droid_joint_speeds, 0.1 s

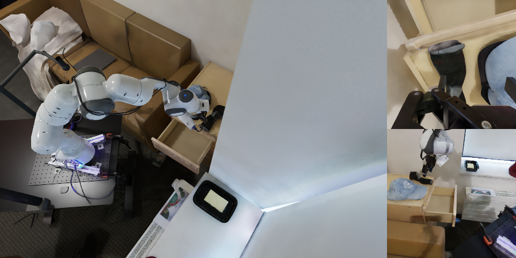R joints 5 42 10 -100 9 158 -36, 714 186 112, 24 21 -95, -61 79 2, 84. Camera 622 -485 1258, 4 45 -89, 100 -7 0

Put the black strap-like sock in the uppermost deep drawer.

[0.01, 0.38, 0.03, 0.66, -0.04, -0.20, -0.09, 0.03]
